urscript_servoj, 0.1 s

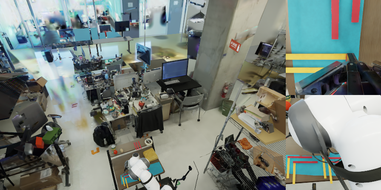R joints 35 48 -24 -114 41 154 70, 566 81 36, -1 0 -100, 100 1 -1, 0. Camera -528 370 2040, 77 -27 -57, -33 -95 0
servoj([0.6099, 0.8420, -0.4186, -1.9867, 0.7150, 2.6853, 1.2208])
rq_move(255)

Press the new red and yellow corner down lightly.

servoj([0.5957, 0.8797, -0.4138, -1.9513, 0.7171, 2.6830, 1.2264])
rq_move(254)
